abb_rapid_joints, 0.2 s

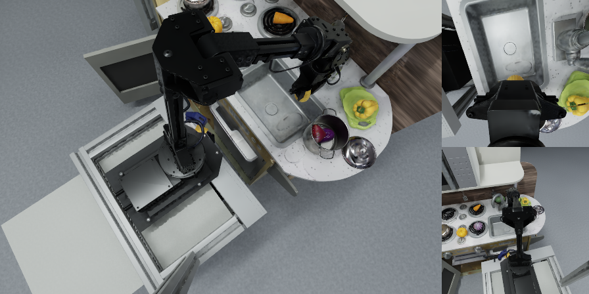R joints -9 8 17 1 64 -88, 315 -42 184, 0 -1 -100, 98 -18 0, 29. Camera -4 -153 675, 16 22 -96, 81 -58 0
MoveAbsJ [-8.9,7.9,17.0,1.5,64.1,-87.6], vmax, fine, tool0;
g_MoveTo 28.7;

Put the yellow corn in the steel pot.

MoveAbsJ [-15.2,10.5,14.6,1.5,64.6,-98.5], vmax, fine, tool0;
g_MoveTo 0.0;
